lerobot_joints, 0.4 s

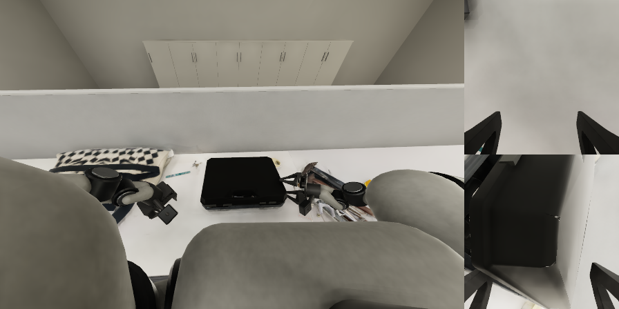R joints 4 87 -30 -121 -51 -29 17, 367 -169 101, 41 82 -40, 31 29 91, 77. L joints -78 86 -110 -112 -31 -14 -31, 284 307 110, 11 -13 -99, -75 64 -16, 60. Torso joints 643. Base. Camera 66 61 607, 71 -1 -71, -1 -100 0
{"right_j1.pos": 4.4, "right_j2.pos": 86.8, "right_j3.pos": -29.9, "right_j4.pos": -121.5, "right_j5.pos": -51.3, "right_j6.pos": -29.1, "right_j7.pos": 17.4, "right_grip.pos": 85, "left_j1.pos": -78.0, "left_j2.pos": 86.5, "left_j3.pos": -109.7, "left_j4.pos": -111.7, "left_j5.pos": -30.9, "left_j6.pos": -14.2, "left_j7.pos": -31.0, "left_grip.pos": 67, "t1.pos": 643.1, "forward.pos": 0.0, "left.pos": 0.0, "turn_left.pos": 0.0}

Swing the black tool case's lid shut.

{"right_j1.pos": 20.6, "right_j2.pos": 89.0, "right_j3.pos": -10.1, "right_j4.pos": -124.8, "right_j5.pos": -51.7, "right_j6.pos": -29.3, "right_j7.pos": 18.4, "right_grip.pos": 85, "left_j1.pos": -78.0, "left_j2.pos": 86.5, "left_j3.pos": -109.7, "left_j4.pos": -111.7, "left_j5.pos": -30.9, "left_j6.pos": -14.2, "left_j7.pos": -31.0, "left_grip.pos": 67, "t1.pos": 643.1, "forward.pos": -0.2, "left.pos": 0.0, "turn_left.pos": 0.0}
